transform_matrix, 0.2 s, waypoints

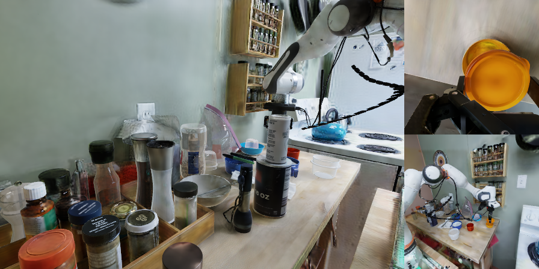R 589 -348 68, 0 0 -100, 96 26 0, 78. Camera 110 721 313, 68 -70 -22, -72 -70 2
matrix: -0.265 0.964 0.005 0.589 0.964 0.265 0.001 -0.348 -0.001 0.005 -1.000 0.068; gripper: 0.078

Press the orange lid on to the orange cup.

matrix: -0.263 0.965 0.004 0.587 0.965 0.263 0.001 -0.347 0.000 0.004 -1.000 0.069; gripper: 0.055
